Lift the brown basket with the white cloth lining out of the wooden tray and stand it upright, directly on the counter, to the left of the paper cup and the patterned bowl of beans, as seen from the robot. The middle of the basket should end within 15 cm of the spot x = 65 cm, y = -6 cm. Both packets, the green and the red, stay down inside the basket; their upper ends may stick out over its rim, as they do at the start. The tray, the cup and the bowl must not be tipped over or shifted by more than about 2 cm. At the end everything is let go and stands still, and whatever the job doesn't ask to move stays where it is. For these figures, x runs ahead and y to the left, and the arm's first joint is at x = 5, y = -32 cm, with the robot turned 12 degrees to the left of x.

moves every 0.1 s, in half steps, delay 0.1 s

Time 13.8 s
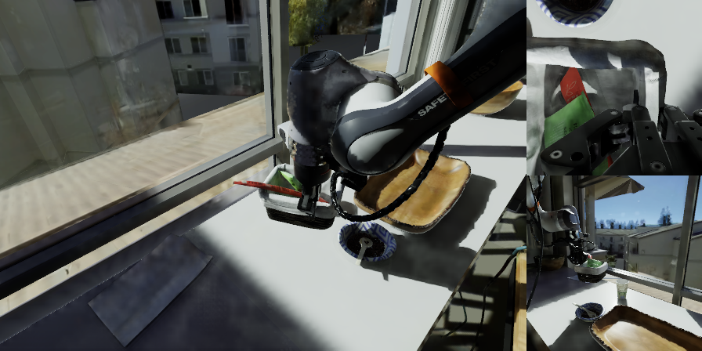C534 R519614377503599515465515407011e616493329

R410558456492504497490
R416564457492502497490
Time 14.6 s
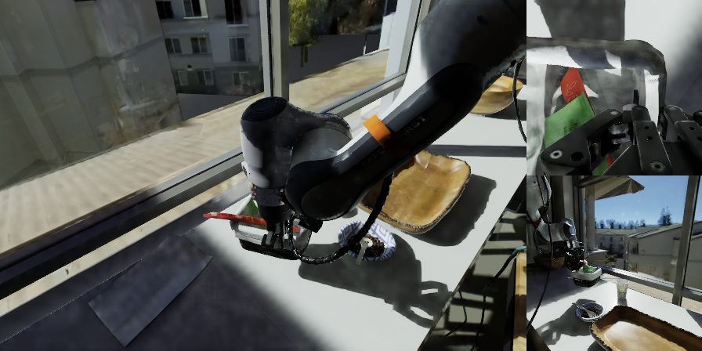C534 R502629367505599514465515407011e598503331

R469580491
R475570494
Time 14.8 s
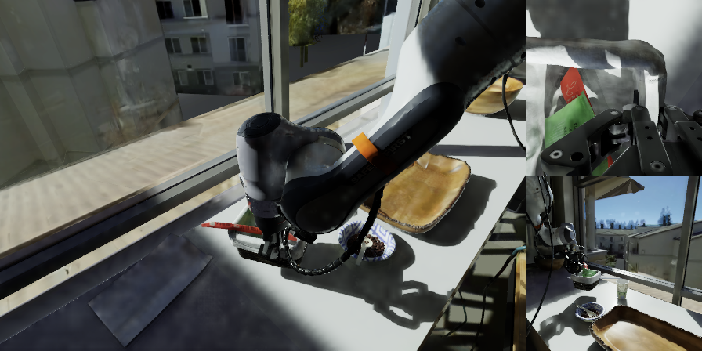C534 R501635366505599513465514407011e595506332

R477562494
R482560496
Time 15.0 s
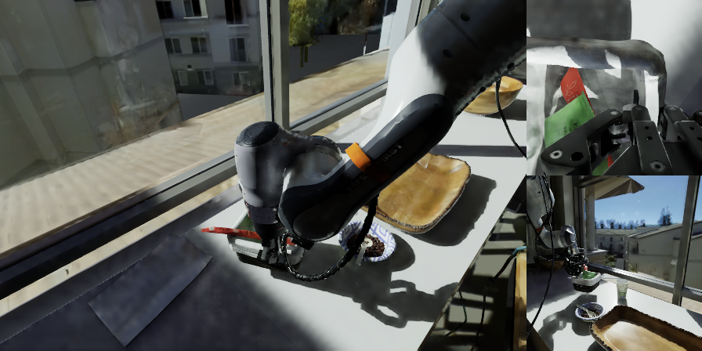C534 R500639366505599513465514407011e593508333

R484554495
R486550495
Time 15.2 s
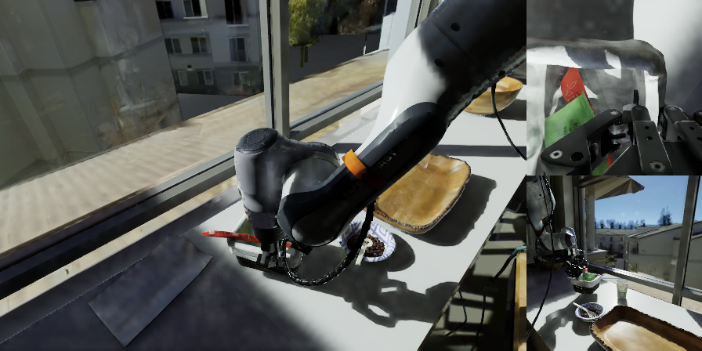C534 R500641366505599513465514407011e591510333

R486542497
R488540497
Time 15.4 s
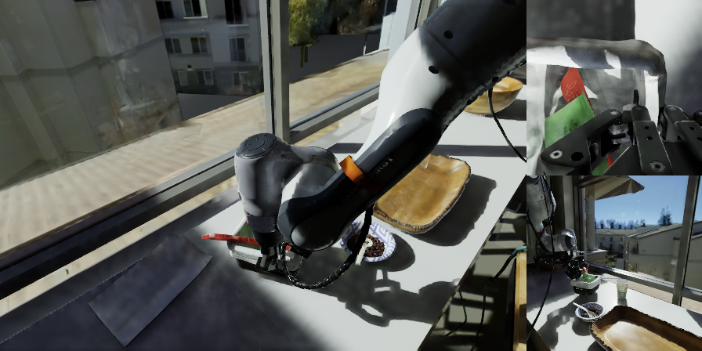C534 R499644366505599513465514407011e590511333

R488538497
R488540499
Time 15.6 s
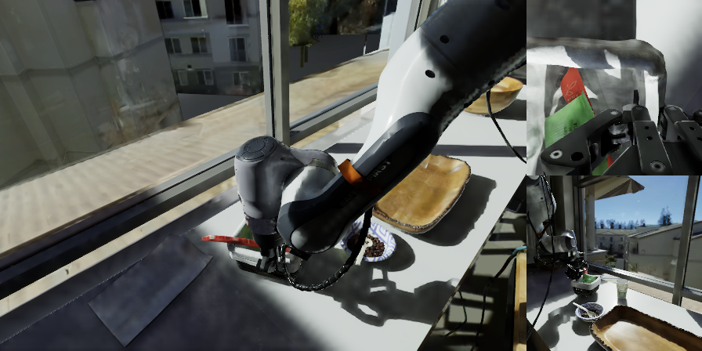C534 R499645366505599512465513407011e590511333

R488536499
R490536499
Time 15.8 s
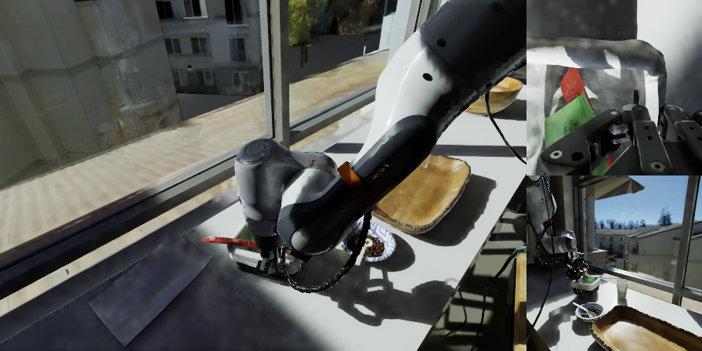C534 R499646366505599512465513407011e589512334

R490534499
R490530499
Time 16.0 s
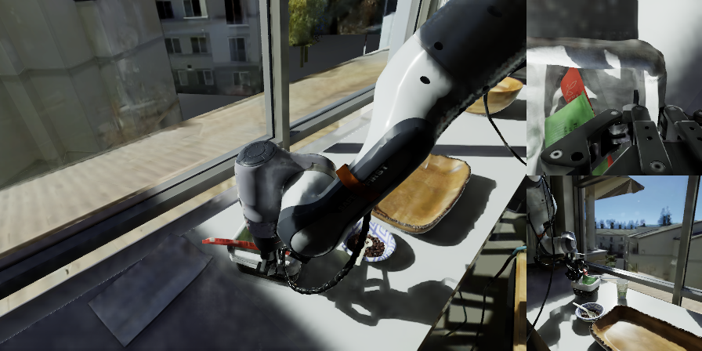C534 R499647366505599512465513407011e589512334

R490528501
R490524501
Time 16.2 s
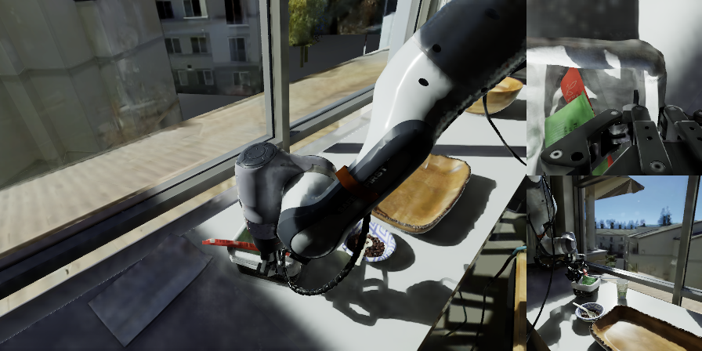C534 R499648366505599512465513407011e588513334

R490524501
R490522501
R490522501
R492522501
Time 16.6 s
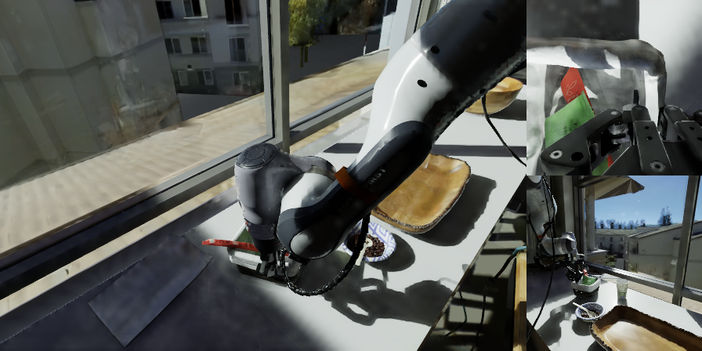C534 R499648366505599512465513407011e588513334

R494516501
R496508500
